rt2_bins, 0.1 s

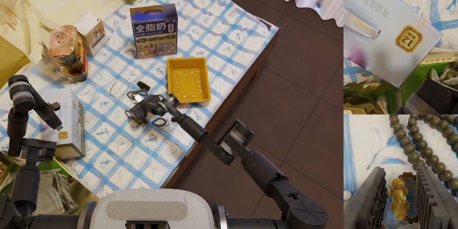R 652 136 28, 51 44 -74, 66 -75 1, 19. L 419 425 324, 0 1 -100, -70 -71 0, 80. Camera -31 -48 1345, 43 1 -90, 1 -100 0

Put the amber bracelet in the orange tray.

0 128 128 127 128 128 128 198 128 128 128 128 128 128 0
